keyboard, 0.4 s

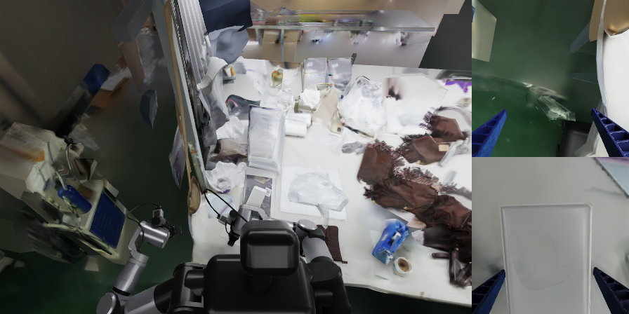R -36 1340 443, -22 97 13, 48 0 88, 103. L -372 1245 413, -7 93 36, 98 0 21, 102. Camera 1356, -2 82 57, 100 3 0

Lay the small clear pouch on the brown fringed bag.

R> f6
